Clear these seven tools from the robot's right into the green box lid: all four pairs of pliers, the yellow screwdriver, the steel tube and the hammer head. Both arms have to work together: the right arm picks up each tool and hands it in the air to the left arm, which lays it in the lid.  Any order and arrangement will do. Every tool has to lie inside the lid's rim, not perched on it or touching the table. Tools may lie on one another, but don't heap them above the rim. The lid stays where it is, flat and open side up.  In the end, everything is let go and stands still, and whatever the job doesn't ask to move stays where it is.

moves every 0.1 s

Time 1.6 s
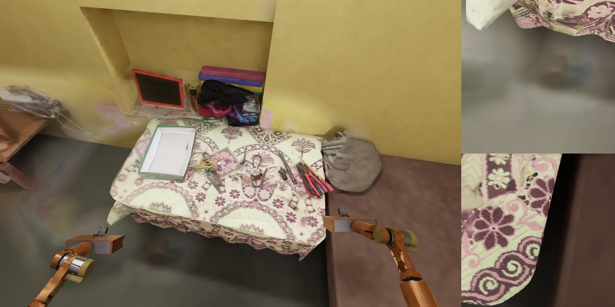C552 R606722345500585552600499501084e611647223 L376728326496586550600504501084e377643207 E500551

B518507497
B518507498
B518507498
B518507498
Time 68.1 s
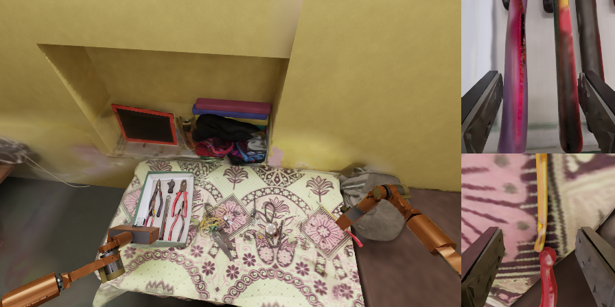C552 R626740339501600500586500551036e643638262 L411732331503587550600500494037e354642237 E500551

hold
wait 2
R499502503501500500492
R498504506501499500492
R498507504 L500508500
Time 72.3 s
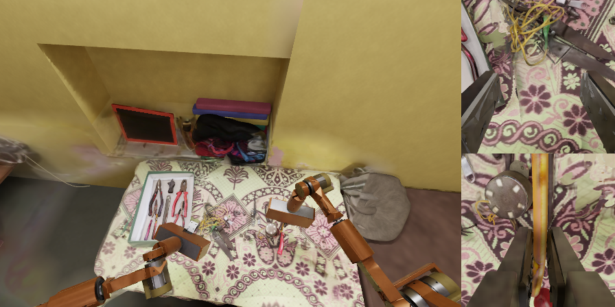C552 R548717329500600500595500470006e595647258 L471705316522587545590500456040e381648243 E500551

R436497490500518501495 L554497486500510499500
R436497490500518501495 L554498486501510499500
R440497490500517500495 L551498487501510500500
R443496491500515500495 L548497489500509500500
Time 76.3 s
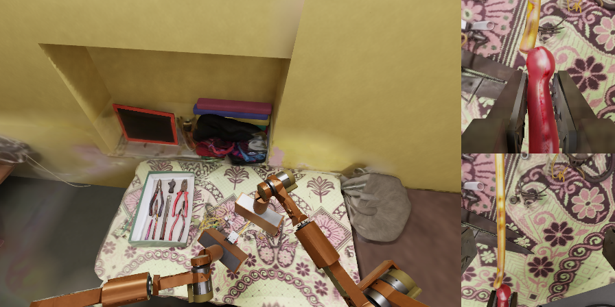C552 R522704324501600505584502446066e575644257 L503715311531586539578500438011e401647253 E500551

R568498496507483497519e567517485 L457500499501492502490e471502491
R572502495507483496505 L444500511501488504490
R570502495508483496500 L439500518501486505490
R566502495507483496500 L436501520502485505490
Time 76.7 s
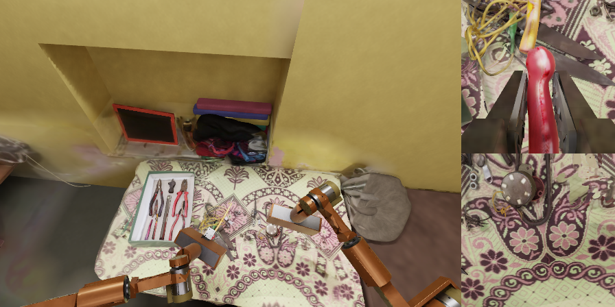C552 R554703322503598518596502473085e606650248 L478715316518587546588506454011e387648249 E500551

R562501496506484496500 L437500521502485505490
R547501497505489498500 L437500520501485505490
R534501497504492498500e531496482 L437499521501485505490e482499489
R517500499502496499500e513498490 L437499521501485505490e484499489
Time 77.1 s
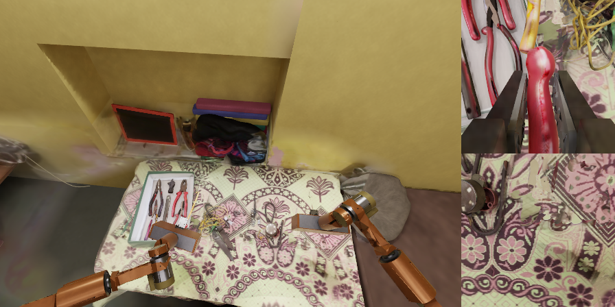C552 R571704321503597525599500489085e625649242 L451715325501587550596513475011e378648246 E500551

R505501499 L438500519501485505490
L437500521501485505490
L437499521502485505490
L438505520502486505490
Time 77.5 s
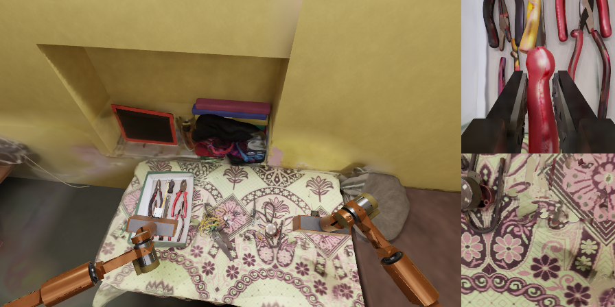C552 R572704320503597525599500489085e625649241 L428714333486585550598519494011e372647245 E500551

L439512519501487504490
L448524516501491503490e492498498
L458534514500494502490e497500498
L473532507500497501490
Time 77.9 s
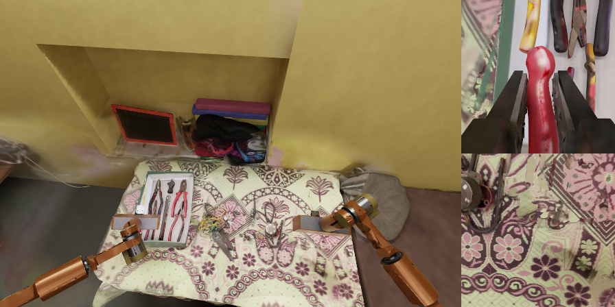C552 R572704321503597525599500489085e625649241 L404726340474584548597525509011e367646245 E500551

L485525503
L493513502
L498503501
hold
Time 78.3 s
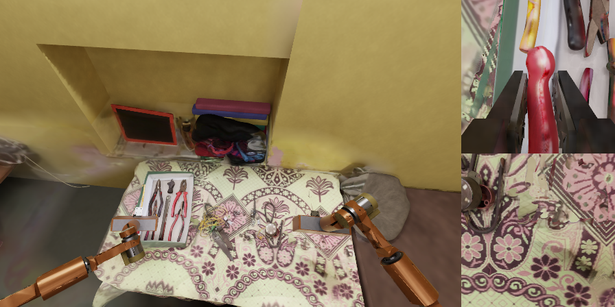C552 R572704321503597525599500489085e625649241 L401731341474584548596525509011e367645245 E500551

hold
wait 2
L500508499
L500516499499499501490
L500521499
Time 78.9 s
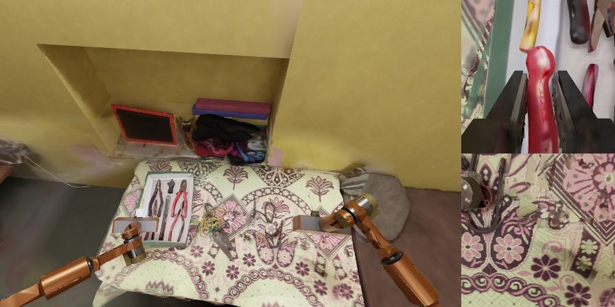C552 R572704321503597525599500489085e625649241 L401735341473584547596525510011e369646246 E500551

L501521501
L500517500
L500513500
L500509500
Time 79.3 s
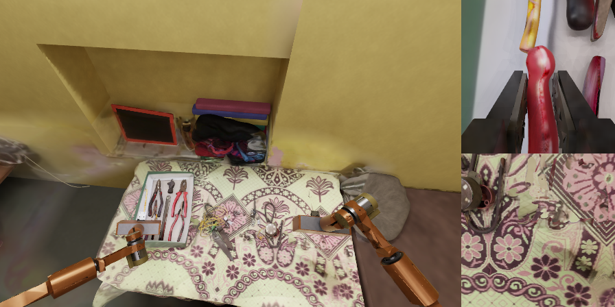C552 R572704321503597525599500489085e625649241 L401742341473584547596525510011e372646247 E500551

L500505500
L500502500500500499514
L500501500500500499506
hold
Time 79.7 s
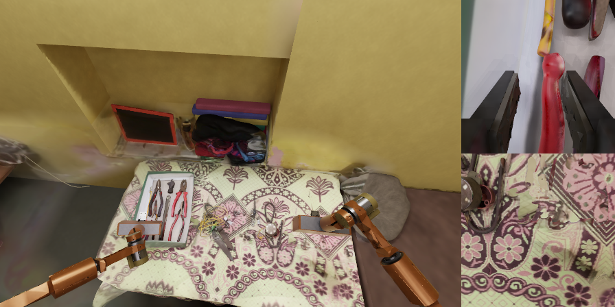C552 R572704321503597525599500489085e625649241 L402743341474584547596525510019e372646247 E500551

hold
hold
hold
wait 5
L500491500
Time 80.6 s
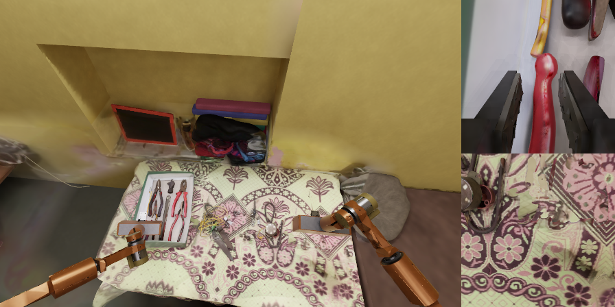C552 R572704321503597525599500489085e625649241 L402742341474584547597524510018e372646247 E500551

L500482500
L500469500
L500458500
L499451494500502499540
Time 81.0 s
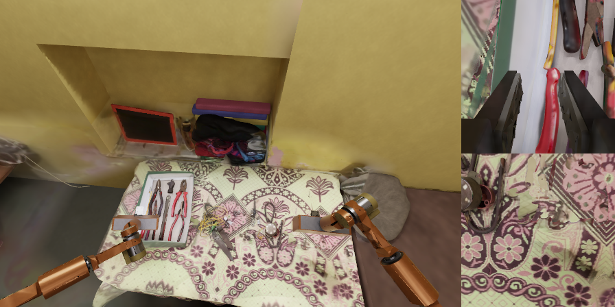C552 R572704320503597525599500489085e625649241 L403727341475584548597524509027e366645244 E500551

L498447488500503497540
L496452475500507493540
L495458465499511490526e457485460
L493470459498512489512e456480456
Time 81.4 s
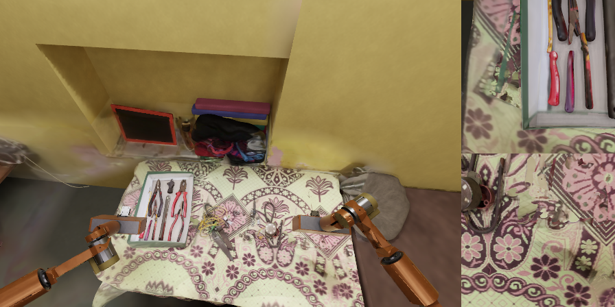C552 R572704321502597525599500489085e625649241 L401708330490586549599513497082e351640233 E500551

L494478459499511488500
L494487466499509491500
L495492476499507494500
L497497488499503497500
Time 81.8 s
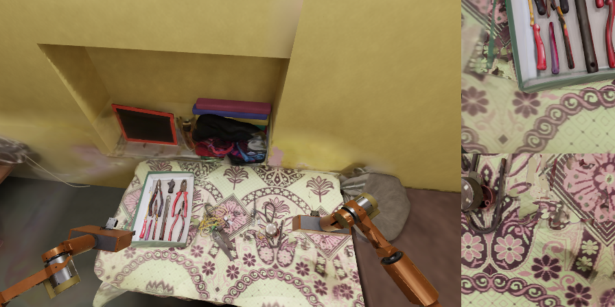C552 R572704321502597525599500489085e625649241 L400703318507587548599501485083e338632222 E500551

L498499497
hold
hold
hold
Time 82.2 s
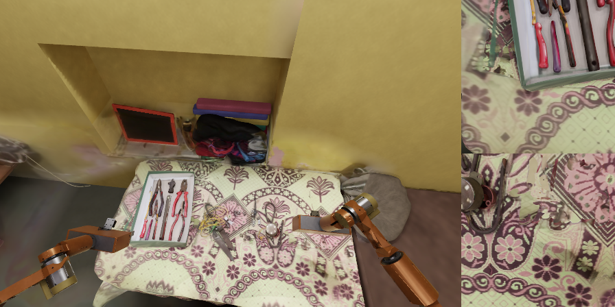C552 R572704321502597525599500489085e625649241 L399702318507587548599500485083e337631221 E500551

hold
hold
hold
hold
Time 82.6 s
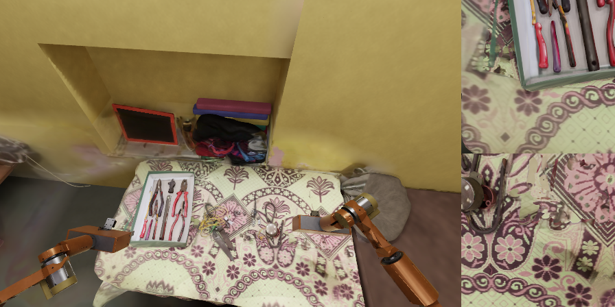C552 R572704321502597525599500489085e625649241 L399702318507587548599500485083e337631221 E500551

hold
hold
hold
hold
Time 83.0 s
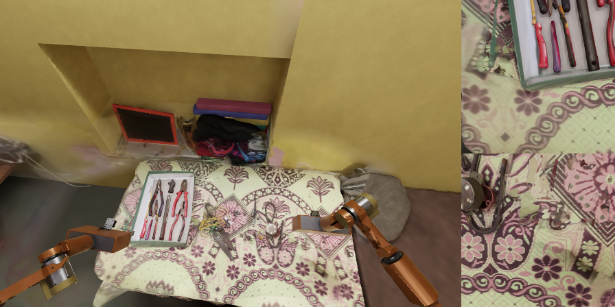C552 R572704321502597525599500489085e625649241 L399702318507587548599500485083e337631221 E500551

done
